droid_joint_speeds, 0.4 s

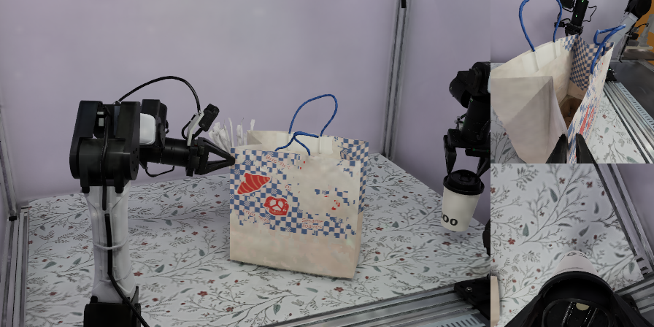R joints -8 67 66 -77 1 19, 207 -431 185, 20 -6 -98, -46 -88 -4, 61. L joints -21 98 73 -24 75 43, 297 110 248, -18 -96 -21, -98 17 8, 7. Camera -772 430 721, 87 -29 -40, -32 -95 0

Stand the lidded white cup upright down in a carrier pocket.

[0.28, -0.15, 0.55, -0.31, -0.27, -0.17, 0.46, 0.00, 0.00, 0.00, 0.00, 0.00, 0.00, 1.00]
